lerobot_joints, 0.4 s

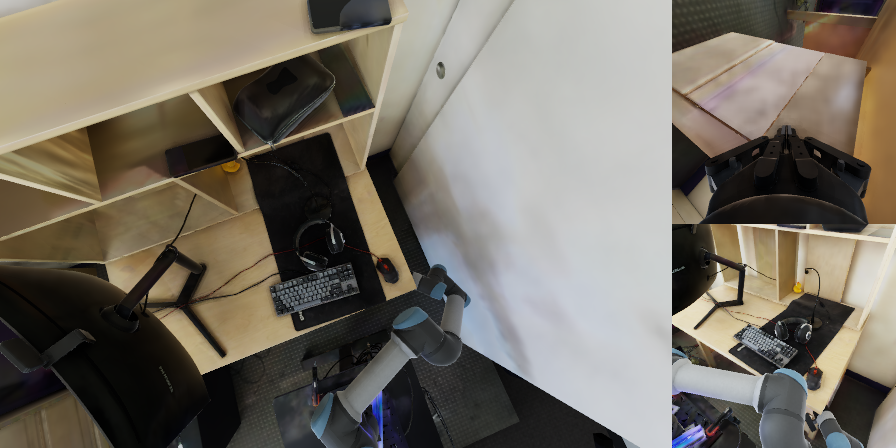R joints -245 3 46 84 -330 -67, 539 -325 -148, 64 68 -36, -2 49 87, 1. Camera 605 -123 1178, 15 -5 -99, -33 -94 0
{"j1.pos": -244.8, "j2.pos": 2.9, "j3.pos": 46.2, "j4.pos": 83.9, "j5.pos": -330.2, "j6.pos": -67.4, "grip.pos": 1}

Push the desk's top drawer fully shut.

{"j1.pos": -246.6, "j2.pos": 0.8, "j3.pos": 51.2, "j4.pos": 81.2, "j5.pos": -328.2, "j6.pos": -69.8, "grip.pos": 0}
